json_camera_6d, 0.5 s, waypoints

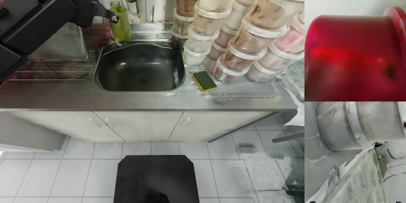R 536 7 336, -24 -71 66, 26 -70 -67, 54. L -232 -365 389, -31 -76 57, -52 64 57, 99. Base. Camera 398, 0 -49 -87
{"right": {"position": [0.536, 0.007, 0.336], "rotation": [-0.936, -0.010, -0.351, 0.257, -0.701, -0.665], "gripper": 0.054}, "left": {"position": [-0.232, -0.365, 0.389], "rotation": [0.796, 0.120, 0.593, -0.519, 0.641, 0.566], "gripper": 0.099}, "base": [0.000, 0.000, 0.000]}

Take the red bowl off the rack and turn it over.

{"right": {"position": [0.532, 0.009, 0.335], "rotation": [-0.931, -0.018, -0.365, 0.274, -0.695, -0.665], "gripper": 0.055}, "left": {"position": [-0.233, -0.367, 0.389], "rotation": [0.794, 0.117, 0.596, -0.519, 0.641, 0.566], "gripper": 0.100}, "base": [0.000, 0.000, 0.000]}
